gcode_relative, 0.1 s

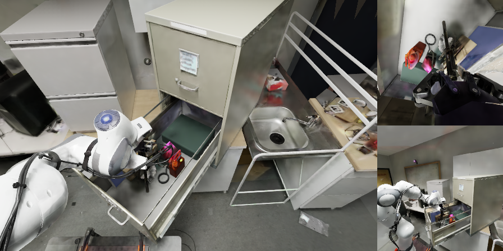R 463 -129 322, 34 -3 -94, 8 100 0, 50. Camera 8 -340 1006, 66 1 -75, 0 -100 0

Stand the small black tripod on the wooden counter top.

G91 G1 X-0.2 Y-0.3 Z-0.3 A-0.2 B0.1 C-0.1 S8.5
